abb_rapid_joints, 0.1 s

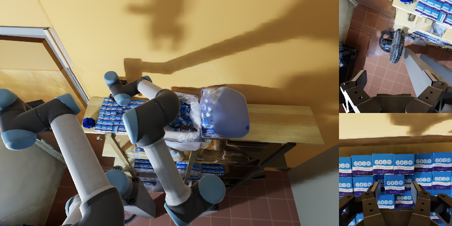R joints -145 -43 77 -128 -93 37, 551 316 44, 8 -1 -100, -4 -100 0, 48. L joints -143 -117 116 -90 -91 18, 163 498 355, 2 0 -100, 33 -95 0, 85. Camera -151 -36 1126, 51 3 -86, 5 -100 0
T_ROB_R: MoveAbsJ [-145.4,-42.8,76.7,-127.7,-93.2,36.8], vmax, fine, tool0;
T_ROB_R: g_MoveTo 48.3;
T_ROB_L: MoveAbsJ [-143.3,-117.2,115.8,-89.9,-90.5,17.9], vmax, fine, tool0;
T_ROB_L: g_MoveTo 84.9;

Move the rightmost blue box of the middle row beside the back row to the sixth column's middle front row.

T_ROB_R: MoveAbsJ [-145.4,-42.4,77.0,-128.3,-93.1,36.6], vmax, fine, tool0;
T_ROB_R: g_MoveTo 48.5;
